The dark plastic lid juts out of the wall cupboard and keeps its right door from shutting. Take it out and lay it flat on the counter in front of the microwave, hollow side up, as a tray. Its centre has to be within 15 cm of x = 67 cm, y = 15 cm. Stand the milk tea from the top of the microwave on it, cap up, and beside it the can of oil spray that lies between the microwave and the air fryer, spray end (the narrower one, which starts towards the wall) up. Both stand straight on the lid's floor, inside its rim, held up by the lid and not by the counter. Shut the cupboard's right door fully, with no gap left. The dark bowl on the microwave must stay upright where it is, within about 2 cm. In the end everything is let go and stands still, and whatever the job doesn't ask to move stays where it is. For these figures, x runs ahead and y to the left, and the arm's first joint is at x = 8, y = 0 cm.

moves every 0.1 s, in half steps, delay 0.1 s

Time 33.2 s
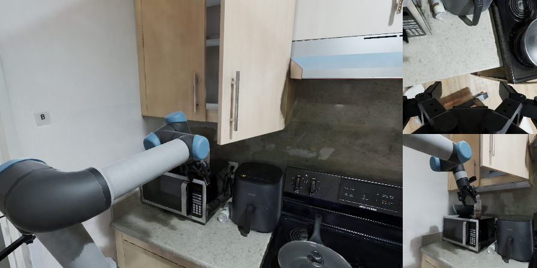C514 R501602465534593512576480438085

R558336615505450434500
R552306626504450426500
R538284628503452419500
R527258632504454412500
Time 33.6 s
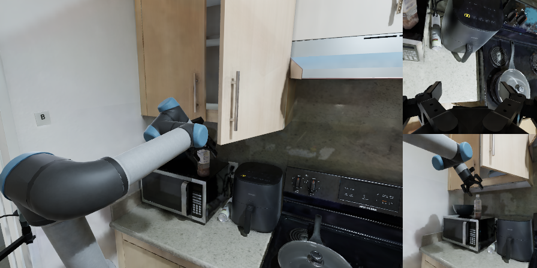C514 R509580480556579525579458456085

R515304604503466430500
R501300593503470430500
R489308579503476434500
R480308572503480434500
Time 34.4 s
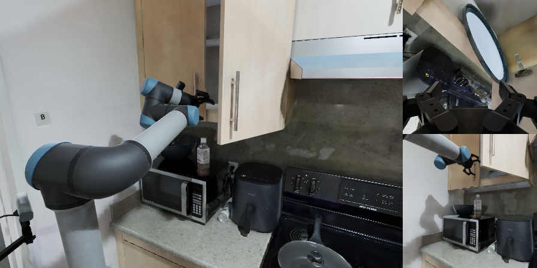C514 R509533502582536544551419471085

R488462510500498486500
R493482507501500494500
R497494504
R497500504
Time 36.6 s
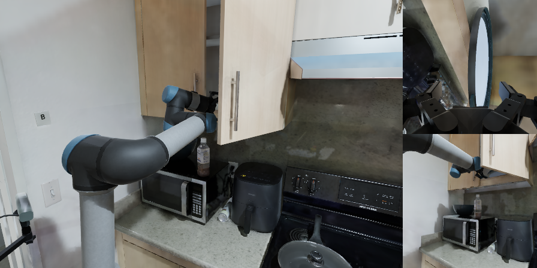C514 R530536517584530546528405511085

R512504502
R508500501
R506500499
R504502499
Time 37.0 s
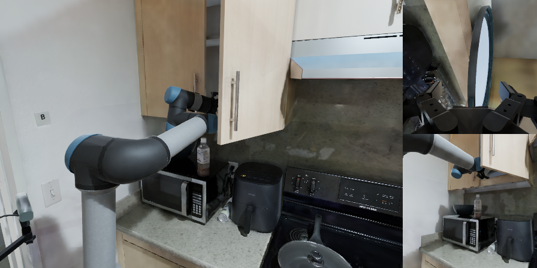C514 R532536517584529546526404514085

hold
hold
hold
hold
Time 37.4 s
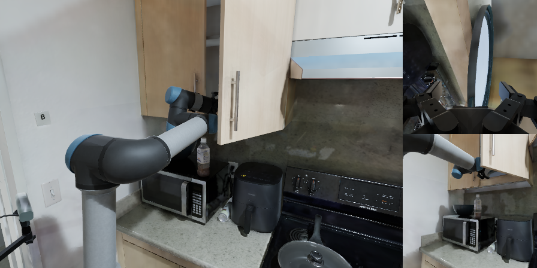C514 R532537517584529546525404514085

hold
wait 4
R498498500500500500460
R498498500500500500460
R498498500500500500460
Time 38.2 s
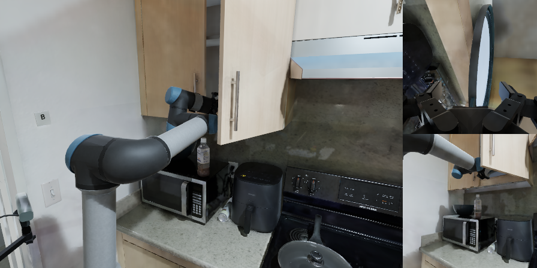C514 R532537517584529546526404514085

hold
R498498500500500500460
R500498500500500500460
R500498500500500500460
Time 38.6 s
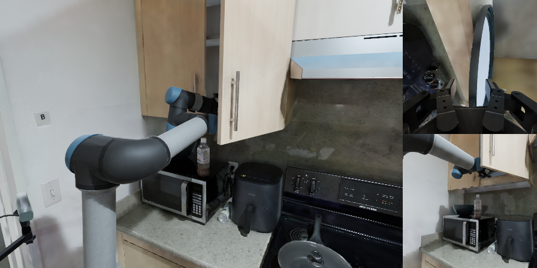C514 R532537517584530546526404515045

R500498500500500500460
R500496500500500500463
R500498500500500500476
R500498500500500500489
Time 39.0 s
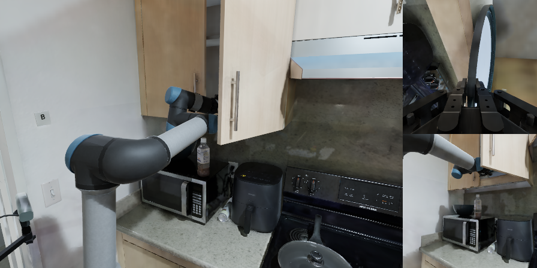C514 R532537517584530546526405515011

R500498500502500500489
R500498500502500500490
hold
hold
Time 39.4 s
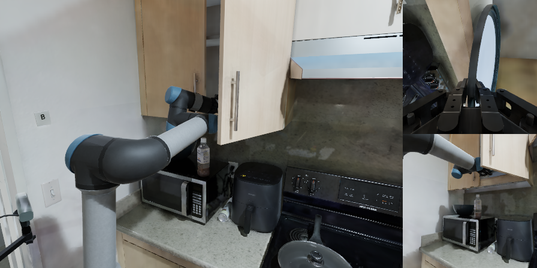C514 R532537517584530546526405514010

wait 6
R463484476
R384454418497494504490
R315430358495490505490
R331440369495490505490
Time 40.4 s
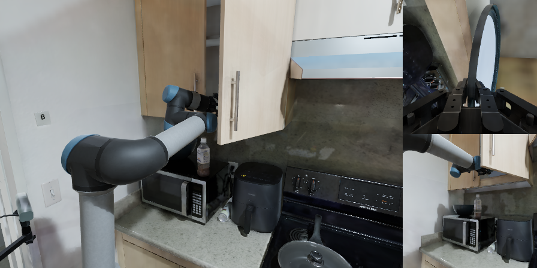C514 R527534514583530547526404514010

R342448366495490505490
R394470406497494504490
R433486438
R463496466
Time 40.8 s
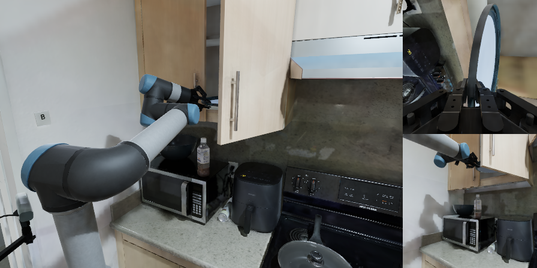C514 R508526498581532550527405516010

R482502485
R491504494
R496506499
R498506500
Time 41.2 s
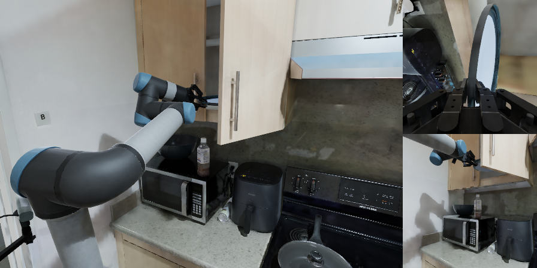C514 R505526495581532550528405516010

R500506500
hold
hold
hold
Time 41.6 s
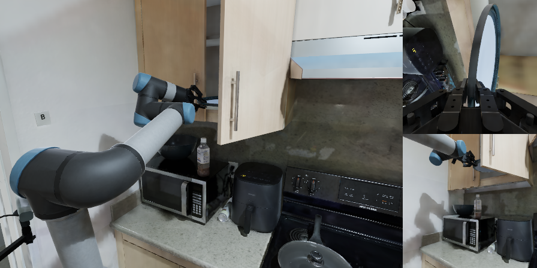C514 R505526495580532550528405517010

hold
R476502488500498498490
R412512453501494494490
R342528403504488490490
R291546352506484489490
R323540369508486491490
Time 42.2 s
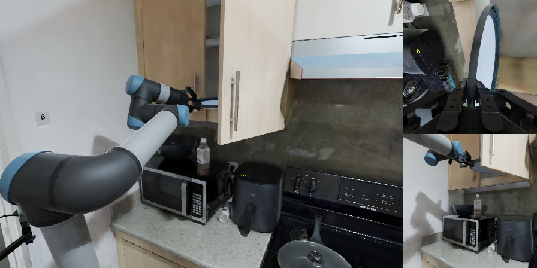C514 R496528490580531551526405517010

R334548353508484491490
R373542374508486491490
R412532406507490495490
R447520439505494497490
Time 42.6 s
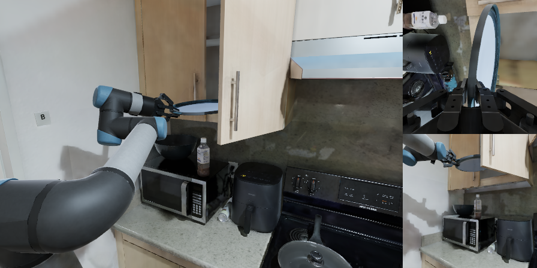C514 R475533474578526557521404516010

R471512467
R486504484
R493502493
R496500497
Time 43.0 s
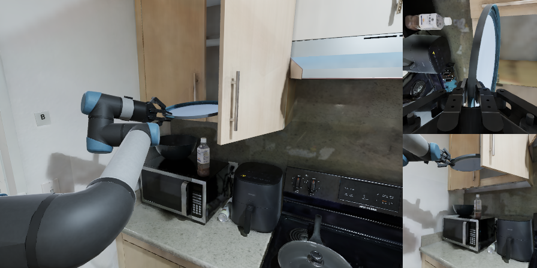C514 R470535468577525559519403515010

hold
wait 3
R497508508
R486532524500496500490
R468570549498492502490
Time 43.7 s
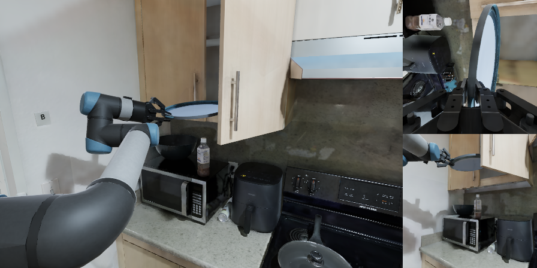C514 R469536468577524559520403515010

R443618576496486501490
R415668596495480503490
R389716605493476505490
R407680582495480503490
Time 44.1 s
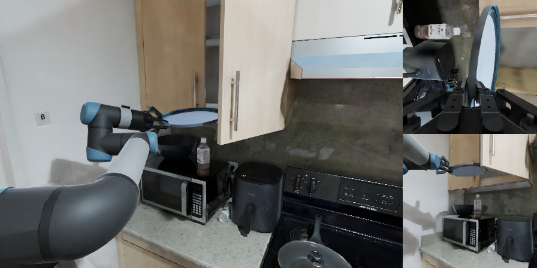C514 R464547476574526563519403517010

R391710573493476503490
R377736557493474505490
R398694540493478503490
R385724524493474505490
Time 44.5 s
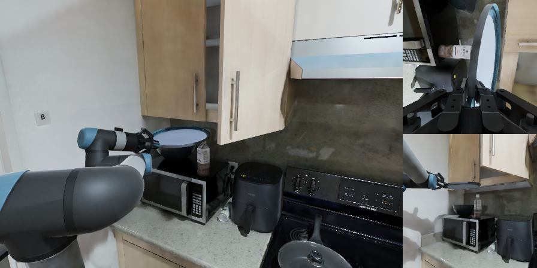C514 R451572485567528569519404520010

R376746500493472505490
R400698492493478503490
R394718468493474503490
R396724444491472503490
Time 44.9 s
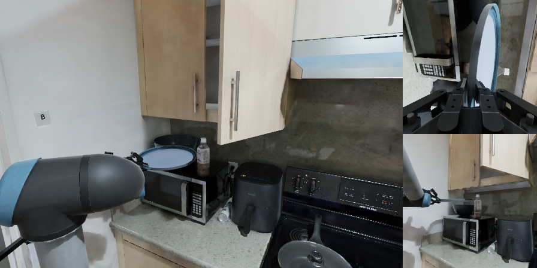C514 R437599487559531575519405525010

R419678450493478503490
R420682432493476503490
R428676417493476503490
R435672404491476503490
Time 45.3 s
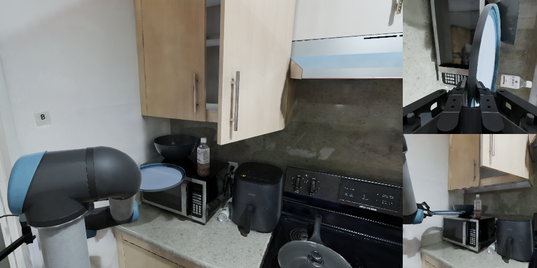C514 R426622480550533580517406529010

R446658400491476503490
R458630408494480501490
R471594428494486501490
R481560452496490501490
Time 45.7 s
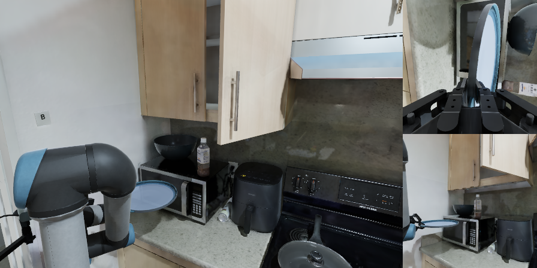C514 R419640469542536583515407533010

R490536472498494500490
R494520485
R497512493
R498508498
